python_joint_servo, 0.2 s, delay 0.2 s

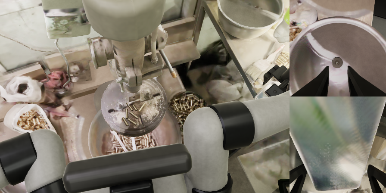R joints -50 71 -66 -41 -36 -66 -28, 267 -564 295, -2 14 -99, 88 47 5, 89. L joints -12 102 -58 -104 18 -21 -28, 222 381 204, 14 -44 -89, -96 -30 -1, 27. Camera -78 -10 1203, 42 -8 -91, -19 -98 0
right.servo_j([-0.872, 1.243, -1.145, -0.723, -0.630, -1.144, -0.484])
right.gripper.move(0.089)
left.servo_j([-0.207, 1.778, -1.008, -1.815, 0.319, -0.372, -0.488])
left.gripper.move(0.027)

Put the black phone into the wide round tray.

right.servo_j([-0.867, 1.237, -1.143, -0.722, -0.641, -1.139, -0.478])
right.gripper.move(0.034)
left.gripper.move(0.028)
